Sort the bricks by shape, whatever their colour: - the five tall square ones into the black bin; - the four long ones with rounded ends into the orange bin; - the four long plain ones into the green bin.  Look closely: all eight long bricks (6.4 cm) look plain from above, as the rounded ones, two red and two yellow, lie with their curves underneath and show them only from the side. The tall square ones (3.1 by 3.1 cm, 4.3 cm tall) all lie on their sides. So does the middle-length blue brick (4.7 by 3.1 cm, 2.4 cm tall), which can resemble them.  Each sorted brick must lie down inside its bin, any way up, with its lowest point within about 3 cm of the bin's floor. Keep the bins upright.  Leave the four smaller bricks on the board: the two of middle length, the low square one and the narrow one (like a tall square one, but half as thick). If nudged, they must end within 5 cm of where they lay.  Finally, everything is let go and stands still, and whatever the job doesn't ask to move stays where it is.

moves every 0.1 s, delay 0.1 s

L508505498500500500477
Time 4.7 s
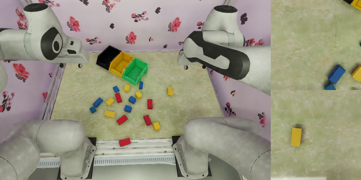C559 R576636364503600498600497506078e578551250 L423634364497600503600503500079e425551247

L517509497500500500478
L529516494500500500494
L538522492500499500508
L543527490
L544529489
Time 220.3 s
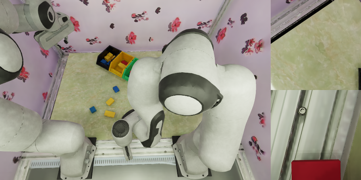C559 R488711289500600499470501595031e532562303 L402637404499600499554501584037e421545293

R500496501501500500482
R500496501501500500482
R500490500
R501483500
R502471502
R505462505
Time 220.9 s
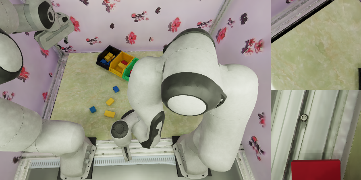C559 R486709288500600500470500595031e534560302 L402637404499600499554501584037e421545293

R509455513
R512451521
R514464520
R515479516
R514493509
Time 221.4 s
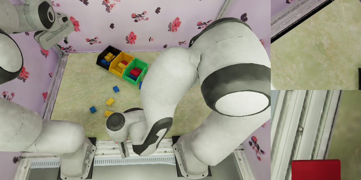C559 R485694291499600500470500596031e548551299 L402637404499600499554501584037e421545293

R512500502
R509501501
R506501501
R505500502
R503499502
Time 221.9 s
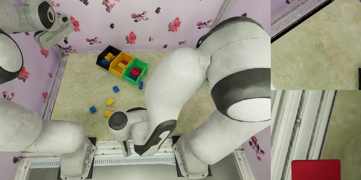C559 R487693292500600500470500595031e551550296 L402637404499600499554501584037e421545293

R501499502
hold
hold
hold
hold
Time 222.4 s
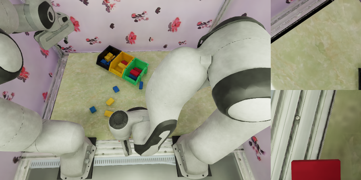C559 R488693293500600500470500595031e551550296 L402637404499600499554501584037e421545293

hold
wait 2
R499499509499501500490
R498498518500503500490
R497497532500505500490
R496496541500506500490
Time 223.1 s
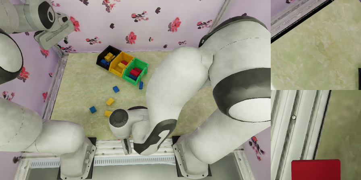C559 R488693296500600500472500596031e552549297 L402637404499600499554501584037e421545293

R494496547500507500490
R492496549500507500490
R492496550500508499490
R491496549500508498490
R491497548499509498490
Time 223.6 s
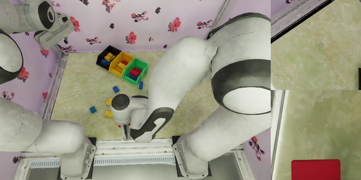C559 R487691312499600502480498598031e554549299 L402637404499600499554501584037e421545293

R491498548499509498490
R491499548498509498490
R491501548498509498490
R491503547497509498490
R491505547496510498490
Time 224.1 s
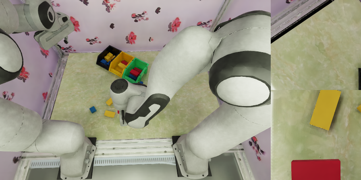C559 R486687329499600505491495599031e556549302 L402637404499600499554501584037e421545293

R490507547496510498490
R490509548495510498490
R489510549495510499490
R490511550495510499490
R490511550496510499490
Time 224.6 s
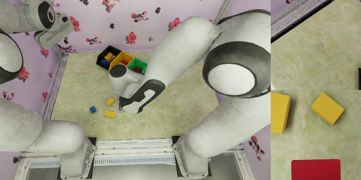C559 R484684346499600506503494600031e556551307 L402637404499600499554501584037e421545293

R490512550496510498490
R490512550496510498490
R491512551496511498490
R491513552496511498490
R492513553496512498490
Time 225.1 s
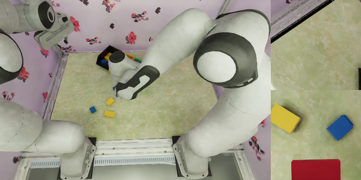C559 R482681365500600506515495599031e556554315 L402637404499600499554501584037e421545293

R492514553496513498490
R492514553496513498490
R492515553497513498490
R493515553497513498490
R493516553497513498490
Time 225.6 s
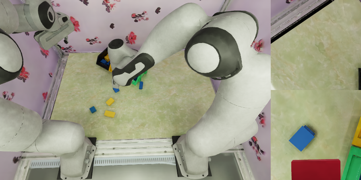C559 R480679382500600506527495596031e554558322 L402637404499600499554501584037e421545293

R494516553497513498490
R494517554497513498490
R494518554497512498490
R495519555497512498490
R495520555497512498490
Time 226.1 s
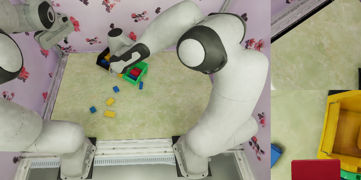C559 R478678397500600506537495593031e553563329 L402637404499600499554501584037e421545293

R495522555497512498490
R495525555497512498490
R495530550498511497490
R495535544498510497490
R496538533498509497490
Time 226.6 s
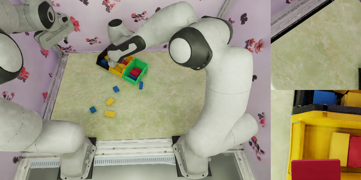C559 R477678414499600505546496589031e551571337 L402637404499600499554501584037e421545293

R497538524498507496490
R498541515498507496490
R499543510498506496490
R499547506499506496490
R500547505500505496490
